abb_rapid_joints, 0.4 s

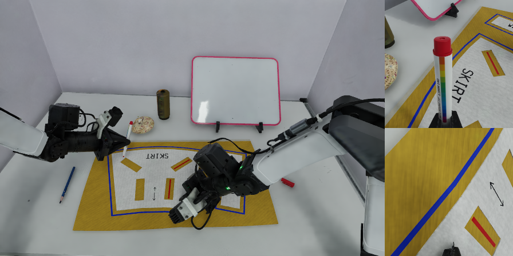R joints 59 112 54 8 -6 -79, 221 -4 16, 24 60 -76, 56 55 62, 0. L joints -17 103 42 29 39 21, 376 177 95, 45 -79 -42, -87 -49 1, 9. Camera -178 16 620, 76 -6 -65, -5 -100 4
T_ROB_R: MoveAbsJ [58.6,111.5,53.5,8.4,-6.2,-79.0], vmax, fine, tool0;
T_ROB_R: g_MoveTo 0.0;
T_ROB_L: MoveAbsJ [-17.0,103.1,42.2,28.9,38.6,20.8], vmax, fine, tool0;
T_ROB_L: g_MoveTo 8.8;

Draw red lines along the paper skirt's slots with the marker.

T_ROB_R: MoveAbsJ [58.3,111.9,53.4,6.8,-6.9,-78.8], vmax, fine, tool0;
T_ROB_L: MoveAbsJ [-16.0,106.3,43.4,31.3,40.5,21.5], vmax, fine, tool0;
T_ROB_L: g_MoveTo 0.0;
